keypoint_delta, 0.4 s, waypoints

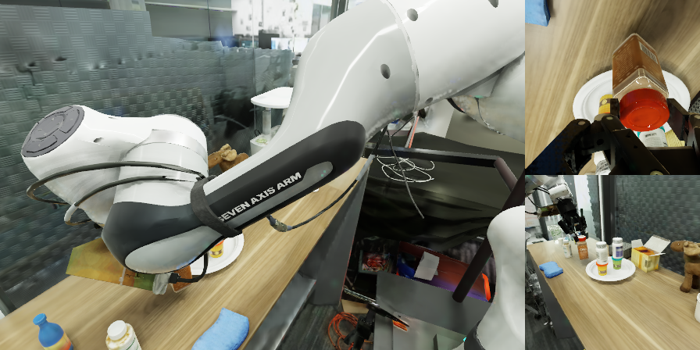R -178 395 387, 8 91 41, -98 -1 21, 43. Camera 530, 0 49 87, 100 0 0

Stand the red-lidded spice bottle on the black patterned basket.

R437430585410500518489501476
